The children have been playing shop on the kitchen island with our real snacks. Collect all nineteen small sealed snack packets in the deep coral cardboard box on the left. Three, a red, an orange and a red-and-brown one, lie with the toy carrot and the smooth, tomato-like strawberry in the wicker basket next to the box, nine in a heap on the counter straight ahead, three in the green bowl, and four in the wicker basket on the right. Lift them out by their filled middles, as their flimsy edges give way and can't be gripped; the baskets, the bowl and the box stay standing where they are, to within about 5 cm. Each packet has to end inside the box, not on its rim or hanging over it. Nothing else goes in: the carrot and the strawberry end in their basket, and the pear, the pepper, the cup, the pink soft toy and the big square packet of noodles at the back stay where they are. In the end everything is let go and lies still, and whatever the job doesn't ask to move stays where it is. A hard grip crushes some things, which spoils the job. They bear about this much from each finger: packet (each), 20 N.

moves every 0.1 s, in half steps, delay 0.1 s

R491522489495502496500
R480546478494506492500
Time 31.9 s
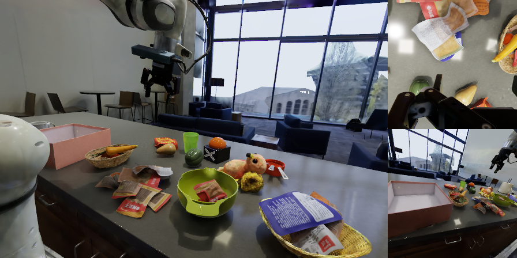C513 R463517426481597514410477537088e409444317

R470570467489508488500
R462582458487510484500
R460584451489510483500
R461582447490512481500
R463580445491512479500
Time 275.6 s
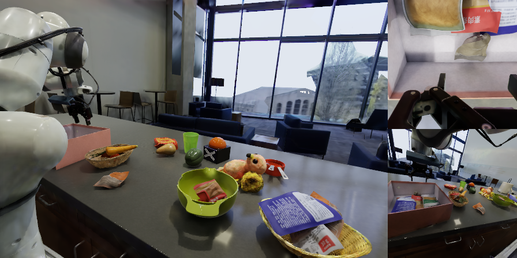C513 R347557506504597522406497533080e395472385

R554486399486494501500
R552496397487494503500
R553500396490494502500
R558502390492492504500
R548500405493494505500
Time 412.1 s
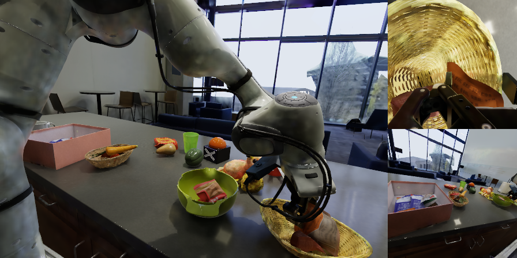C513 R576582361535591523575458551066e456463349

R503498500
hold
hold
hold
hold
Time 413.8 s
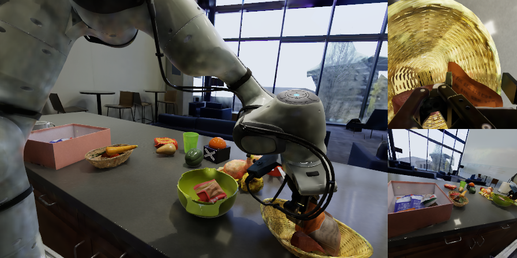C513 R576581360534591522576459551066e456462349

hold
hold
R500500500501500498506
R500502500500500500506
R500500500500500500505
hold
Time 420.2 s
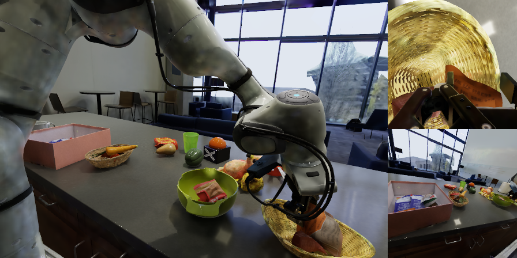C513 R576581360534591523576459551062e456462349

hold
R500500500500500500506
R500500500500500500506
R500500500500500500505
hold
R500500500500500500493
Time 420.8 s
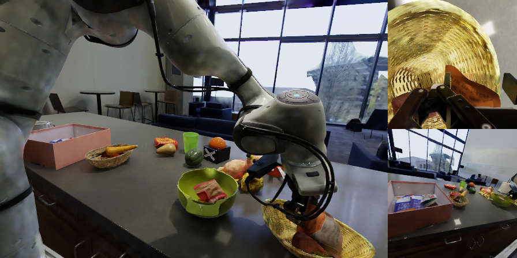C513 R576581360534591523576459551068e456462349

R500500500500500500493
R500500500500500500495
hold
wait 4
R500502500500500500506
R500500500500500500506
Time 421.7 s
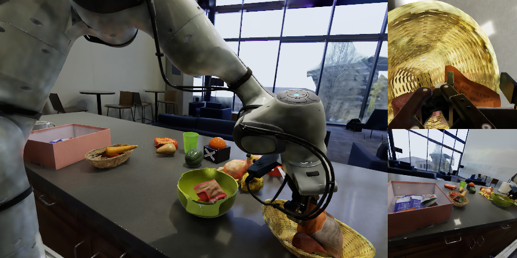C513 R576581361534591523576459551063e456462349

R500502500500500500505
hold
R500498500500500500493
R502498501500500500493
R502498501500500500494
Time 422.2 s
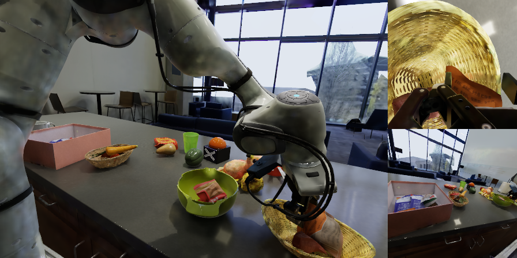C513 R576581361534591523576459551061e456463349

hold
hold
hold
R500500500500500500506
R500500500500500500506
R500500500500500500505
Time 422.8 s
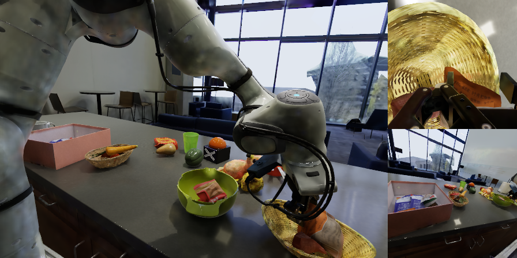C513 R576581361534591523576459551067e456462349

hold
R500500500500500500493
R500500500500500500493
R500500500500500500495
hold
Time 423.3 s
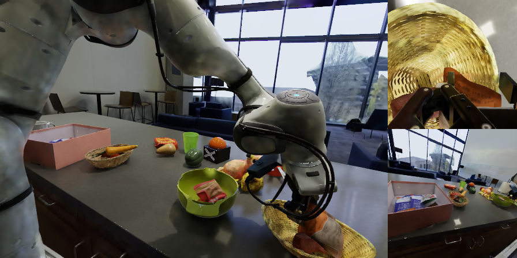C513 R577581361534591523576459551060e456462349

hold
hold
R500500500500500500506
R500500500500500500506
R500500500500500500505
hold
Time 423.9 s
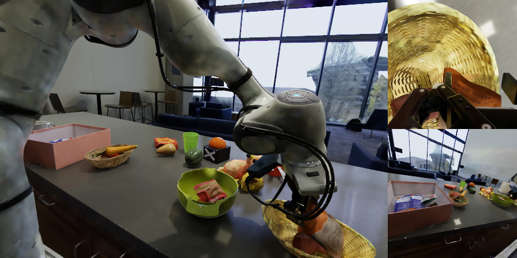C513 R576581361534591523576459551067e456463349

R500500500500500500493
R500498500500500500493
R500498500500500500494
hold
hold
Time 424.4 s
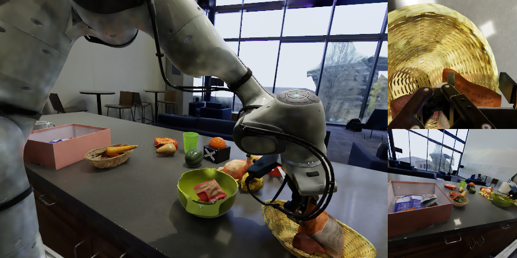C513 R576581361534591523576459551060e456463349

hold
R500500500500500500506
R500500500500500500506
R500500500500500500505
hold
R500500500500500500493
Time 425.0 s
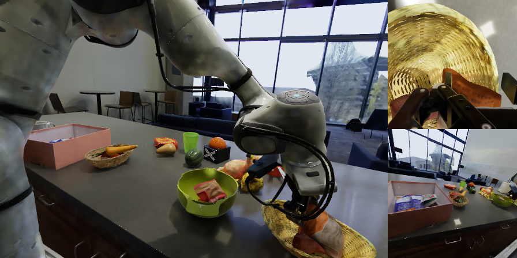C513 R576581361534591523576459551066e456463349

R500500500500500500493
R500500500500500500495
hold
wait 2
R500500500500500500506
R500500500500500500506
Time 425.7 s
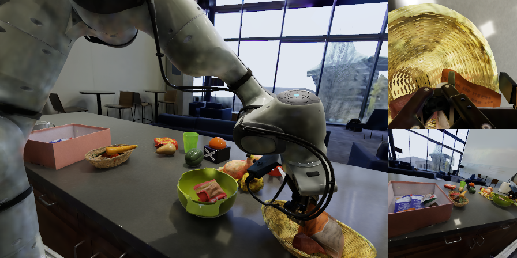C513 R577581361534591523576459551061e456463349

R500500500500500500505
hold
R500500500500500500493
R500500500500500500493
R500500500500500500494
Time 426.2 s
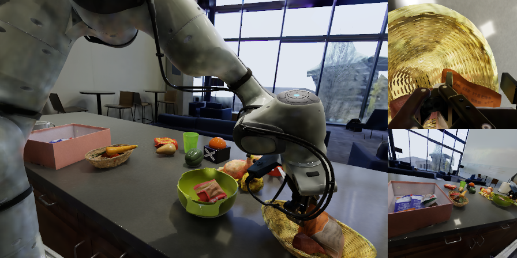C513 R577581361534591523576459551059e456463349

hold
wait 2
R500500500500500500506
R500500500500500500506
R500500500500500500505
hold
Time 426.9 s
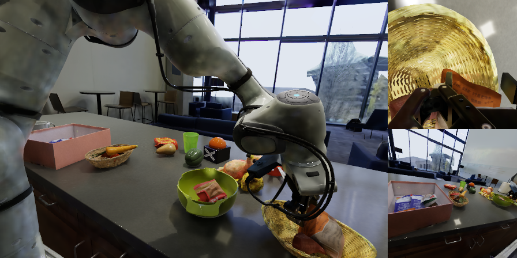C513 R577581361534591523576459551065e456463349

R500500500500500500493
R500500500500500500493
R500500500500500500495
hold
hold
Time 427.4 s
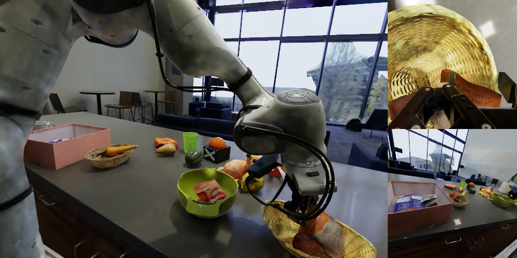C513 R577581361534591523576459551058e456462349

hold
R494486495500500500520
R489472491500500500520
R479448485499504504518
R469426481498510509509
R465416470494520516500
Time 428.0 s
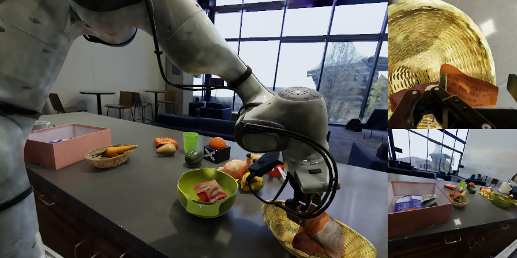C513 R577577358534592521577460550079e454461348

R462414461492528522500
R468434460493528520500
R478456464494522516500
R488476471497518513500
R495486478495514512500
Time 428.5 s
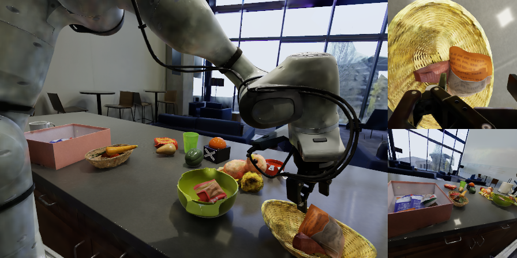C513 R573566351527595513587470540079e448456346

R501486483495512509500
R506484487494510508500
R509482486495510506500
R509484486495508506500
R509488489495506503500
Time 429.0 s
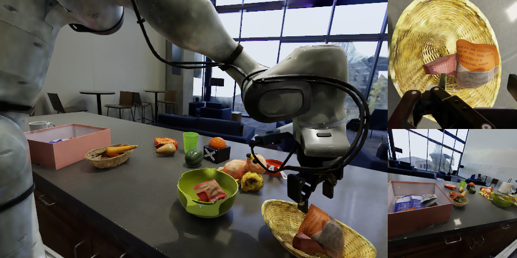C513 R572564348523597511590475535079e448456346

R508492494495504503500
R508496499496502502500
R507496501
R508496499
R508496499
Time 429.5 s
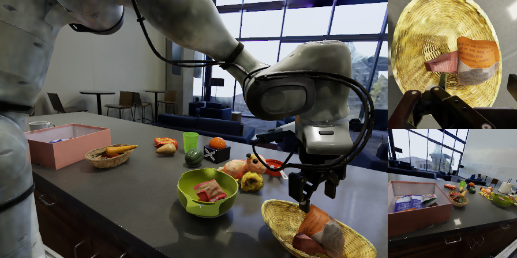C513 R572564347523597510591475535079e448456346

R508496499
R507498501
R506500500
hold
hold
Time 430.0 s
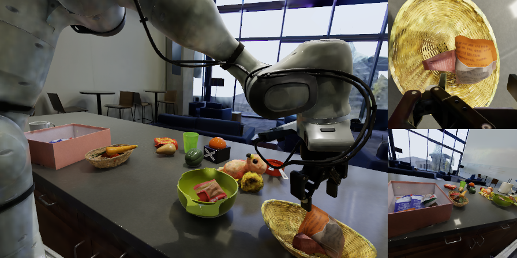C513 R573563348522597508591476535079e448457346

hold
hold
hold
R497500497496486502484
R495502496492472501484
R494502495490458502486
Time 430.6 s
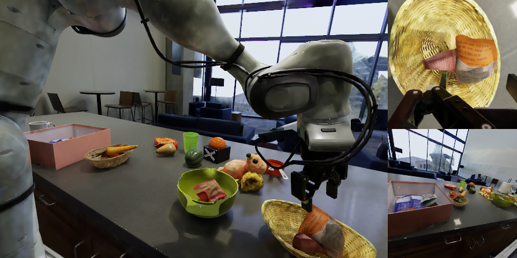C513 R573563347521597507590478538067e449457346

R494504495487450503495
R495504496489446504500
R496506499489444504500
R497506500490444502500
R497508500490444502500
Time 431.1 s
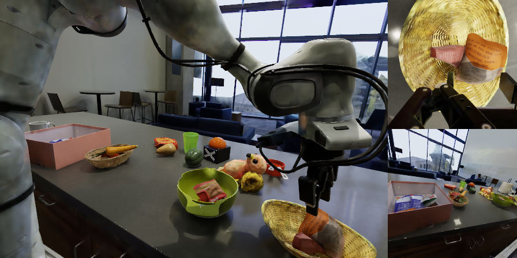C513 R571564346517598505575484565062e449457346

R497508500492444504500
R497508500492442504500
R499506502492442504500
R499506502492442504500
R499508502492444504500
